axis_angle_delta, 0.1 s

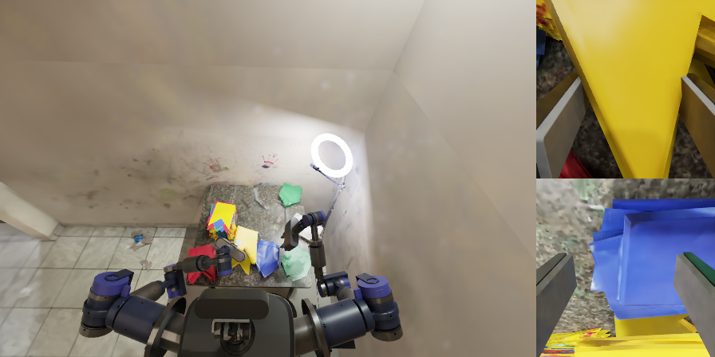R 412 -167 148, 5 31 -95, -99 10 -2, 50. L 360 93 164, 39 -5 -92, -50 -85 -16, 46. Camera -96 -66 1356, 63 -1 -78, 1 -100 2

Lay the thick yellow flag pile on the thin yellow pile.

right position: 0.0 0.0 0.0; gripper: 5.0
left position: -3.3 1.9 0.6; rotation: -0.25 0.12 0.96 4.1; gripper: 0.2
